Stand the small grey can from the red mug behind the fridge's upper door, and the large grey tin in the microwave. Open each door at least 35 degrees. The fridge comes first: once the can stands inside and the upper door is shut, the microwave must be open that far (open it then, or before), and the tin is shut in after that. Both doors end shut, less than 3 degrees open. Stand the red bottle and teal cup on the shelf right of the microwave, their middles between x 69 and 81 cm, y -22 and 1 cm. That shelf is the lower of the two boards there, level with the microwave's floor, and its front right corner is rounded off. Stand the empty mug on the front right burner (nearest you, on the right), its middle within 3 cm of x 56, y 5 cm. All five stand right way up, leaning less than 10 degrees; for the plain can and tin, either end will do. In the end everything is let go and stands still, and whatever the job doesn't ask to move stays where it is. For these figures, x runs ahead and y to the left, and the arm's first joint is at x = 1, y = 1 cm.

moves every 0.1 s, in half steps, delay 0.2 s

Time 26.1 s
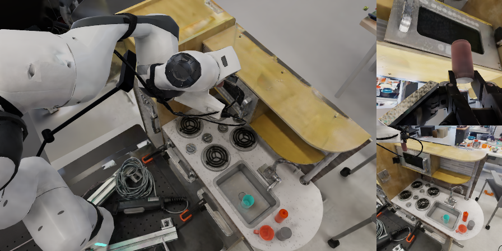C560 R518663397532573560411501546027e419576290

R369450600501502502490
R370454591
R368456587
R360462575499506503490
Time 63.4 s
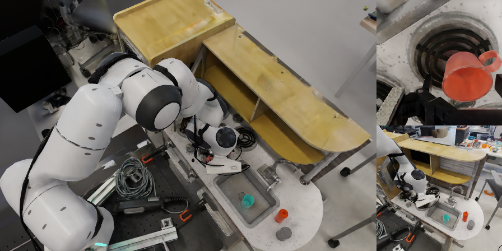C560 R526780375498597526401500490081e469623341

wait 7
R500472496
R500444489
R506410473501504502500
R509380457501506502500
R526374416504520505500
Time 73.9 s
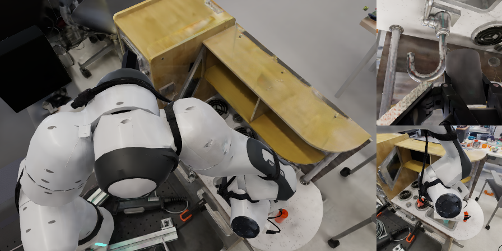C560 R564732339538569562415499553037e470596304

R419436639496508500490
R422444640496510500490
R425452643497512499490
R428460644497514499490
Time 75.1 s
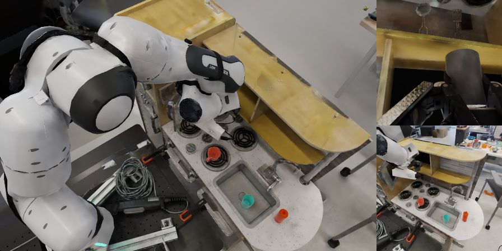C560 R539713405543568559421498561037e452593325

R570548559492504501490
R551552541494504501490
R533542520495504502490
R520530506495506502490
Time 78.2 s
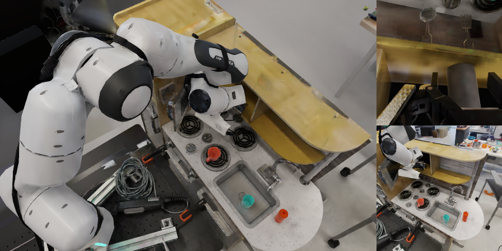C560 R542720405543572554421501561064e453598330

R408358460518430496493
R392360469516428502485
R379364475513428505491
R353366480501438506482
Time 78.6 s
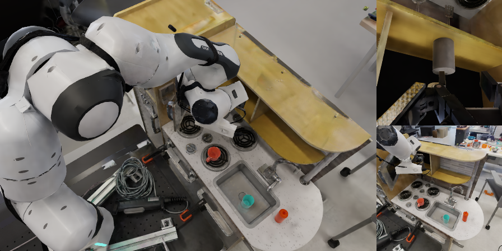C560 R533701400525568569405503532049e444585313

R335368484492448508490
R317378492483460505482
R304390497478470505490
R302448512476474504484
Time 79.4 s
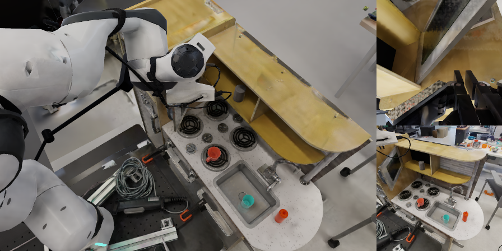C560 R487676405494580560401501488012e421576290

R564598472496512502500
R611562464501526502500
R633530460503538503500
R638508471504548500500
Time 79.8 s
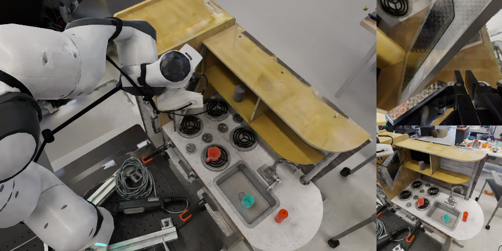C560 R489691402496583555400500493011e424576295

R634502482505554502500
R625502497505560502500
R622506509504562505500
R618510520504560505500
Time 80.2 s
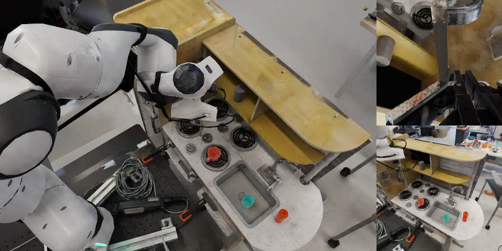C560 R509691397512583555402502518011e430577299

R616512525502558505500
R604514528502550504500
R594516528502544504500
R576516528501538502500
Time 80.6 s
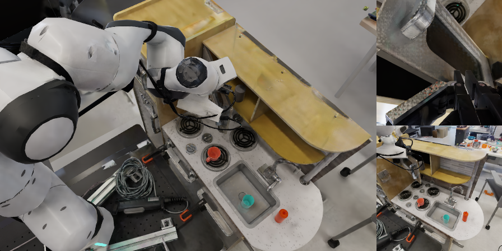C560 R524691399527582551411501546011e435579306

R566516525501532502500
R554516522499528503500
R548514518499524503500
R535512511499516503500
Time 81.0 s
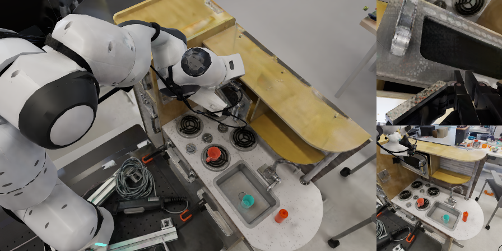C560 R533691403535582546420500560011e439582312

R524512505499510503500
R517512499
R514512496
R511512495
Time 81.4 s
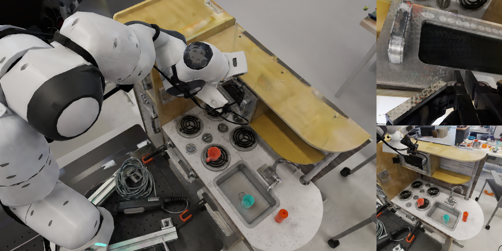C560 R536691405537582544424500565011e440583315

R510512493
R507510497
R505508498
R503504501
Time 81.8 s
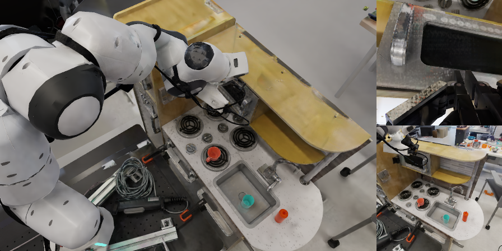C560 R537692404538582543425500566011e440584316

hold
hold
hold
R479494483
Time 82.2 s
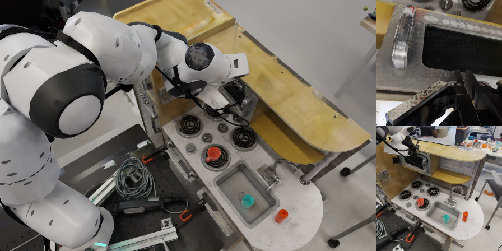C560 R538693404538582543425500566011e440584316

R458488464
R450502417497496503508
R445512371495494504508
R458528331492490508516
R471536312491488509510
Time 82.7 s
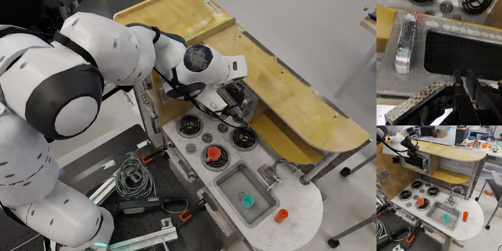C560 R535695398536583541425500566020e439583313

R483544309492484508518
R489550317494484507510
R497556326498484505517
R506562336499484503508
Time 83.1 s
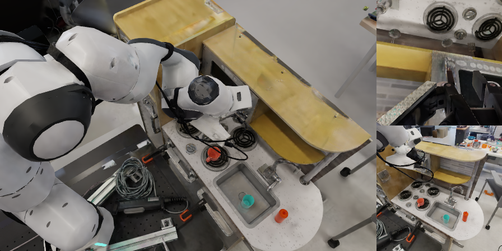C560 R537703371532587537423501564040e439580306

R519570345502484499513
R530578351505486496506
R548588361508486494510
R564594369511488491505
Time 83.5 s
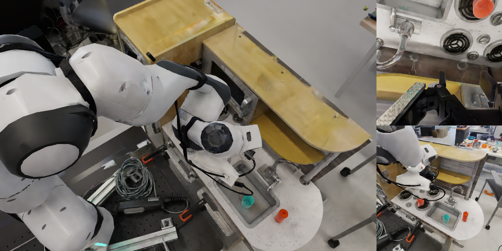C560 R541713346529588539420499560054e444581303

R582602380514490487507
R594608386517492484500
R603614397520494480500
R610618403522496479500e646604488
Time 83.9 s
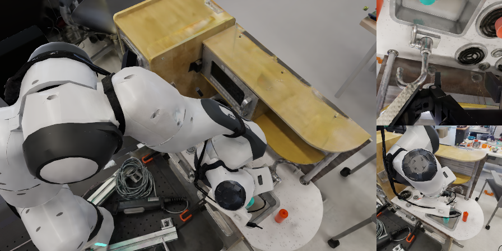C560 R550726326530583547418498557062e457588303

R619622412525496478500e648622474
R624624419527498477500
R624622430528498474500
R621618437528500474500
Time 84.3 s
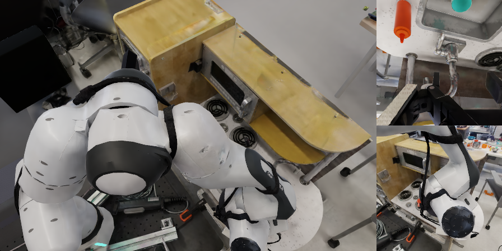C560 R566742310536574557417497556063e476602301

R601598455523500479500
R582576468520500480500
R557544486513500485500
R537516499508502488500
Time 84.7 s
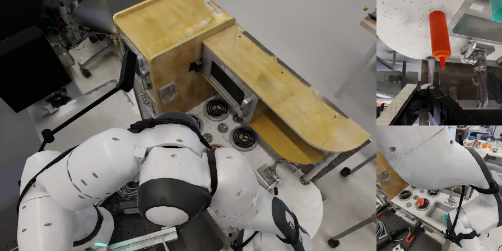C560 R580758300541564566416497555063e491620295

R523498507504502489500
R515488509505504491500
R508488508503504492500
R504490505503504492500
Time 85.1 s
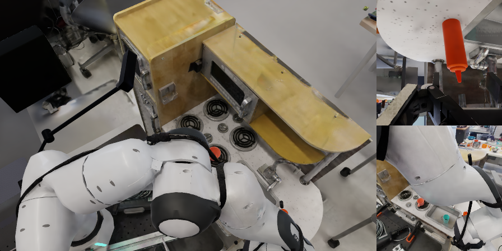C560 R584761300541561567416498554063e495628293

R501492502502504495500
R497494499
R494494496
R494494496
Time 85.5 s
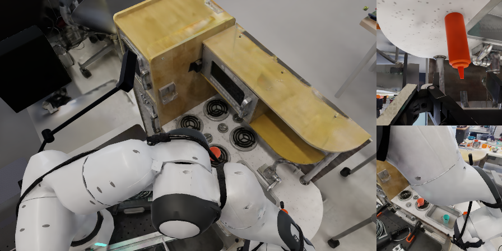C560 R585761301544559567417499555063e495628292

R493494499
R496494502
R497494503
R498496501
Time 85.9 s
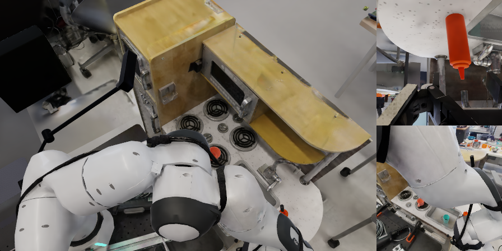C560 R585761300545559567417499556063e494627291

hold
hold
hold
hold
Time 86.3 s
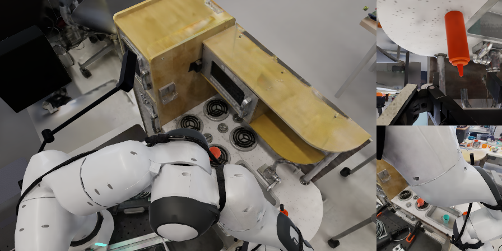C560 R585760300545559567417499556063e494627292

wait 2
R507522510
R512544517
R521572528
R530598533500498500500
R536606537
R540606537
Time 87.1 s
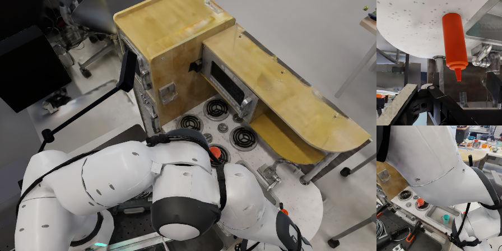C560 R585764303545559567417499556063e495630292

R543592533
R542576530
R534552518
R526536508
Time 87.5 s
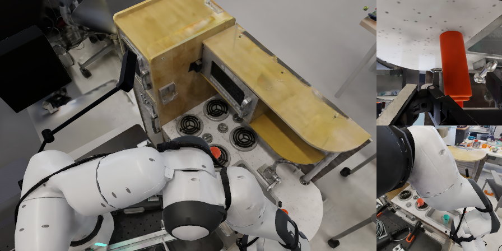C560 R588776309544559567417499555063e498639294

R521524502
R515518500
R513518499
R508518499
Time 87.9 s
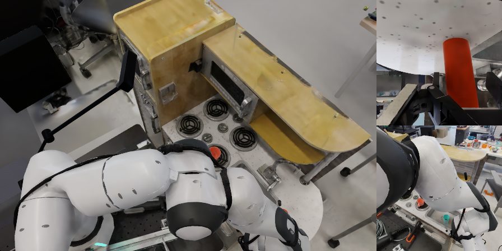C560 R590778310544559567416500555063e499644294

R506514499501500502460
R504508498501500502460
R502502499501500502460
R500498500500500500460
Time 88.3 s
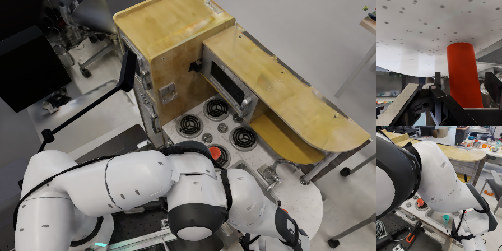C560 R591781310544559567417500555049e499646294

R498496501500500500461
R497496503500500500467
R497496503500500500468
R496496502500500500468
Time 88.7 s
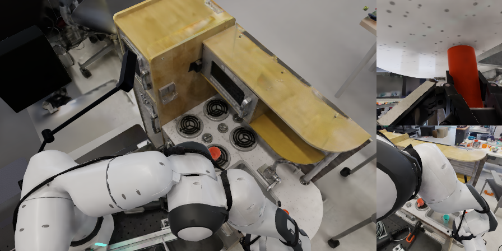C560 R592781310545559567417500555032e499647294

R496496502
R496496500
R496496500
R496496500
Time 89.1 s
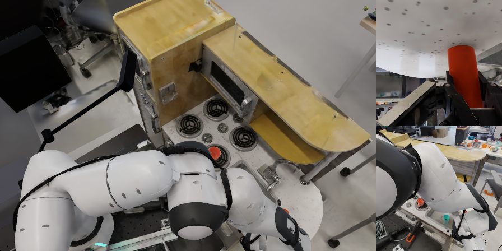C560 R592781310545559567417500555032e499646295

R490474507
R484452514
R472428530
R462408543
R458412543e470402535
R458422538e470412535
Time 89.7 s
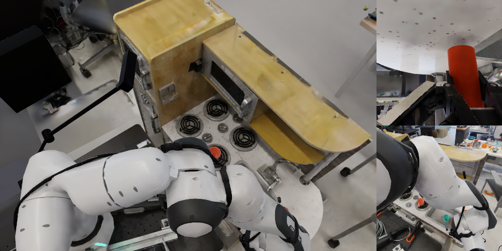C560 R590775313544559568417499555032e498641297

R466446522
R474468510
R482482499
R490490493
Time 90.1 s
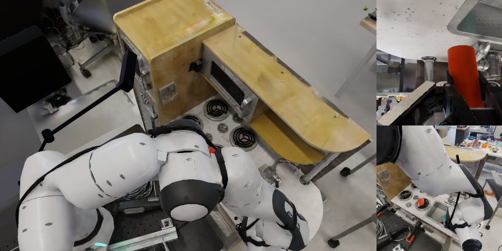C560 R586766319544559568417499555032e495633301

R496492495
R499490498
R500490500
R500492500
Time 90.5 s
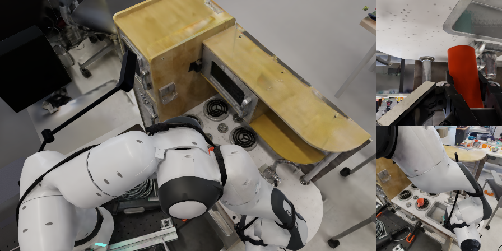C560 R585766318544560567417498556032e495631301

R500494500
hold
hold
hold
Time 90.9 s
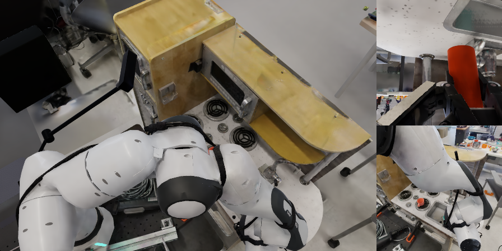C560 R585765318544559567417500555032e494630301

hold
hold
hold
hold
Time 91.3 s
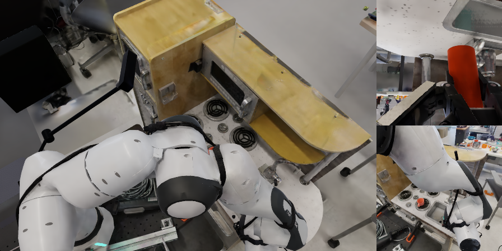C560 R585765318544559567417500555032e494630301

hold
hold
hold
hold
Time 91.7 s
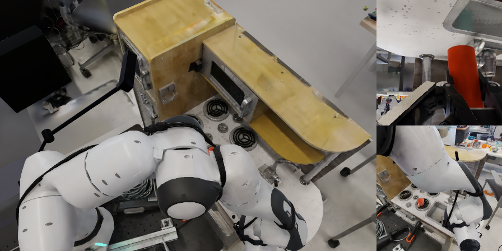C560 R585765318545559567417500555032e494629301

hold
R492474512
R485446524500502500490
R468400545
R451362561501506502490
R437336574499508503490
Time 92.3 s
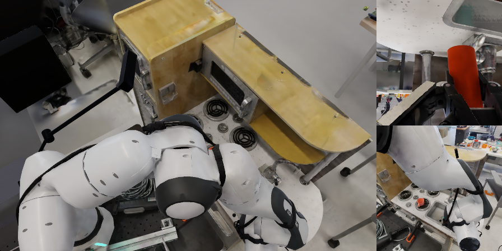C560 R585760320545558567417500556032e491624302

R425322582500508504490
R416320588501510506490
R413324589502510505490
R408340598502510505490
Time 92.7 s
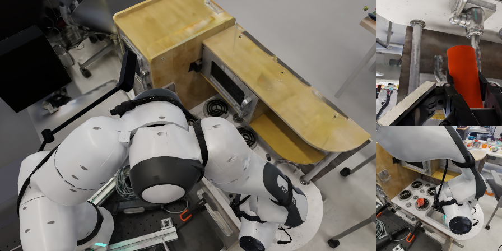C560 R580737332548559565418503558032e480607304

R405354606505510506490
R423402622505508506490
R444446634505506506490
R490488625505504506490
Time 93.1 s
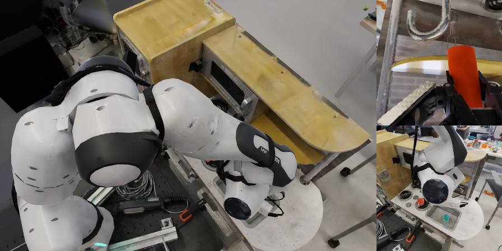C560 R569714349550559563420503560032e464592306

R529518610503502507490
R566530593502504505490
R589538587502506505490
R581550569502506504490
